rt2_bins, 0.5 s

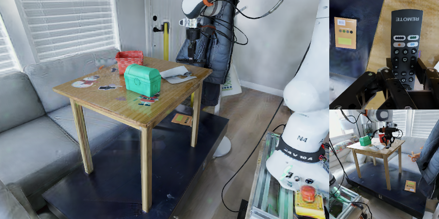R 537 -272 43, -2 -1 -100, -26 96 0, 37. Camera 137 678 361, 44 -73 -52, -86 -51 1

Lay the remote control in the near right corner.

0 122 126 109 128 129 114 255
